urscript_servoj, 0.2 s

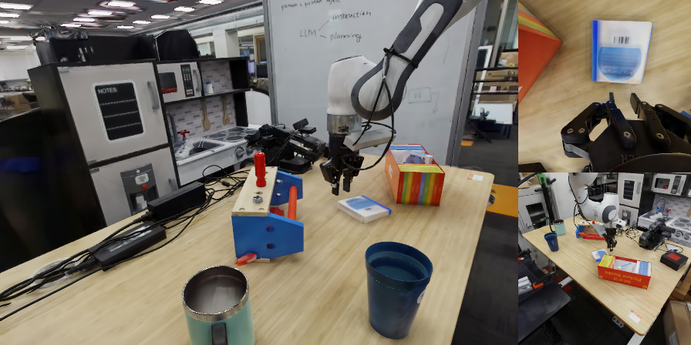R joints -33 55 20 -101 -34 150 31, 613 -128 37, -1 1 -100, 40 92 1, 36. Camera 310 562 386, 61 -70 -36, -77 -64 -6
servoj([-0.5746, 0.9606, 0.3543, -1.7544, -0.5975, 2.6150, 0.5455])
rq_move(151)

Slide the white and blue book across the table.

servoj([-0.5488, 1.0025, 0.3239, -1.7152, -0.6052, 2.6303, 0.5760])
rq_move(152)
